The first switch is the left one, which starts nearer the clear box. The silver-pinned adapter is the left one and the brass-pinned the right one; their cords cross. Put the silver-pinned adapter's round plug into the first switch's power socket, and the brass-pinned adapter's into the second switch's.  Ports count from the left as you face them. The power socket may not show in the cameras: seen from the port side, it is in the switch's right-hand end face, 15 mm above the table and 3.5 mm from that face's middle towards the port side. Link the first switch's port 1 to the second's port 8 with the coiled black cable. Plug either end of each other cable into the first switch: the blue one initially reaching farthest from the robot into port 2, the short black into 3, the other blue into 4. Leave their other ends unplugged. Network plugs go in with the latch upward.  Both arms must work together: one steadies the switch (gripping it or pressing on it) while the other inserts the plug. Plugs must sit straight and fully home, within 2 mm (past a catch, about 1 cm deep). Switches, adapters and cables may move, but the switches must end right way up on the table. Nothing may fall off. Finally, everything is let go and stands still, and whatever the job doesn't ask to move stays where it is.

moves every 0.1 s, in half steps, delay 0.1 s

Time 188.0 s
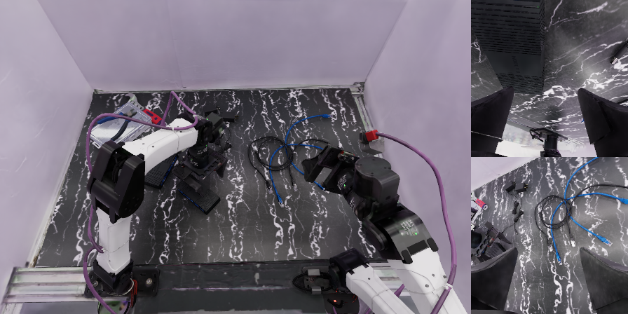C557 R555648341486539591592540497087 L479698351496600494560507579087

L443488477510506494500
L451504481508506495500
L464514492510506494500
L473522491508508495500
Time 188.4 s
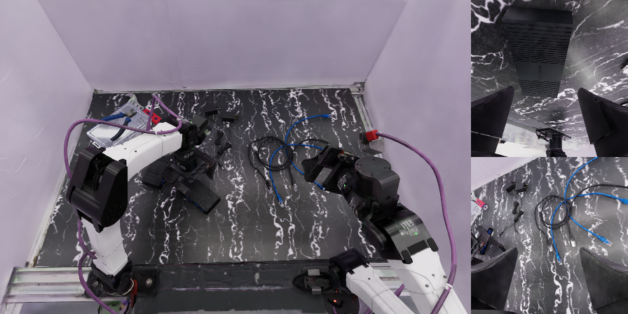C557 R555648341486539591592540497087 L471698348497600495560505580087

L482522497508506495500
L490516504510506494500
L497512507510506494500
L496512505508506495500
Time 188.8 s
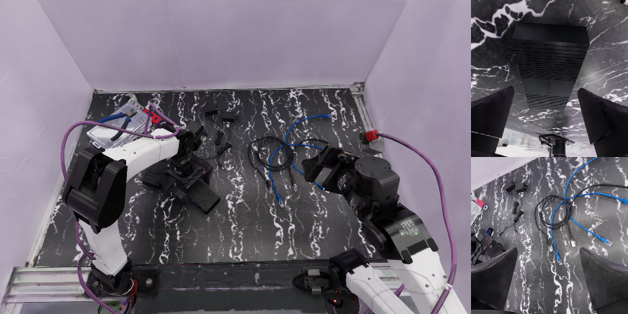C557 R555648341486539591592540497087 L468703346497600495560506580087

L496510505508506495500
L494512501508506497500
L493514500505504497500
L494516499503504498500
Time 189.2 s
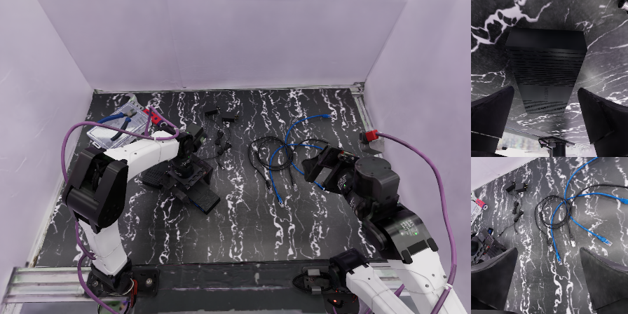C557 R555648341486539591592540497087 L469705347498600497561503579087

L494512499503504498500
L493508497
L492508495
L491506494
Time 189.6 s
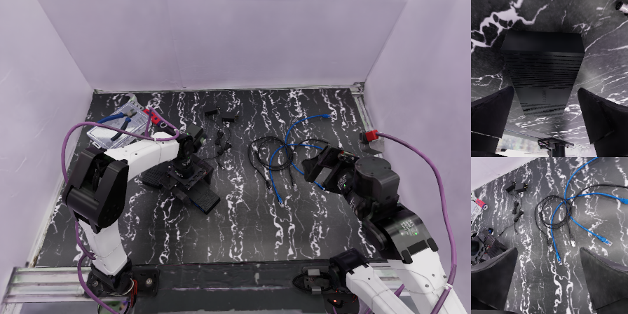C557 R555648341486539591592540497087 L469706348499600498561502580087

L491506494
L491506494
L492504495
L496498500
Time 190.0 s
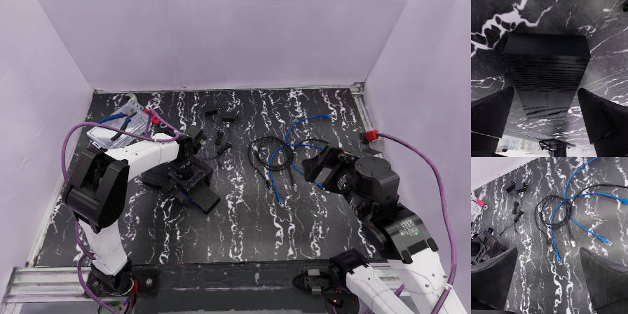C557 R555648341486539591592540497087 L468707347498600498561503579087

L499494503
L499492503
L501492502
L501492502
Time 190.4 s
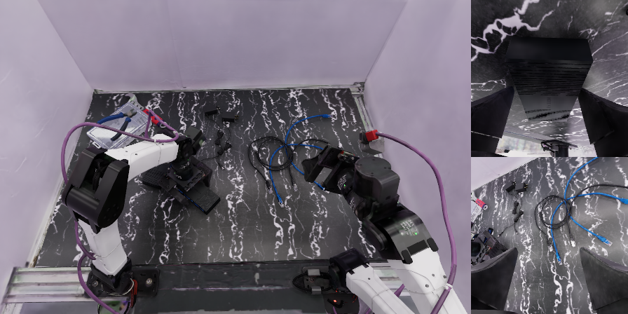C557 R555648341486539591592540497087 L468708347499600498562502578087

L501494502
hold
hold
hold
